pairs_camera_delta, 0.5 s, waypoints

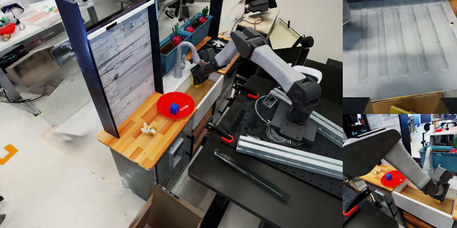R 148 -182 1321, -53 16 83, 65 -55 52, 24. Camera 880, 0 -68 -74

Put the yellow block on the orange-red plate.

position x=+63 y=-67 z=-106 rotation rx=+0.1 ry=+0.4 rz=+0.2 grip=-10
